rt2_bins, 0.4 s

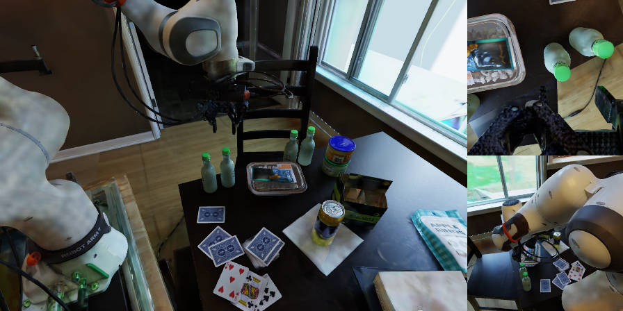R 426 104 237, -1 0 -100, -74 67 1, 54. Camera 161 -405 629, 38 66 -65, 85 -52 -3

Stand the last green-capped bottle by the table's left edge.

1 128 128 128 128 128 128 96
